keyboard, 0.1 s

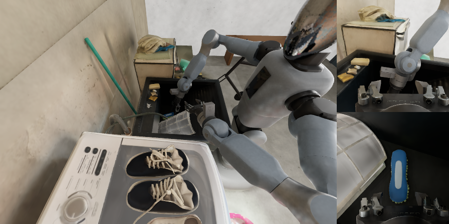R 40 970 753, -26 95 -20, -35 10 93, 61. L 132 595 548, -21 38 90, 97 -1 23, 66. Camera 1015, 0 79 62, 100 0 0

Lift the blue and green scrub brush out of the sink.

R> a2 f6 s1 x5 L> x1
